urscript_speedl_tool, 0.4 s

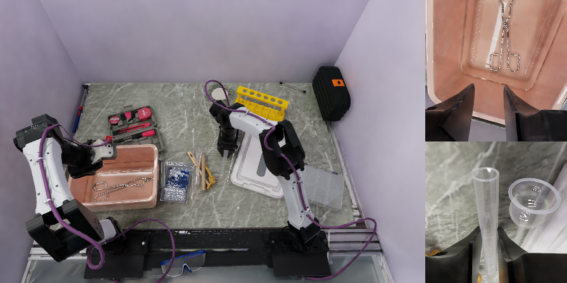R 73 950 518, 2 100 8, 98 -1 -19, 18. L -366 768 364, 36 90 24, 28 14 -95, 35. Camera 965, 2 86 52, 100 -2 0

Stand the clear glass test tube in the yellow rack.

speedl(in_tool([-0.001, -0.002, -0.100, -0.01, -0.01, 0.00]), a=5) # right
rq_move(255) # right
speedl(in_tool([0.000, 0.000, 0.000, 0.00, 0.00, 0.00]), a=5) # left
rq_move(156) # left
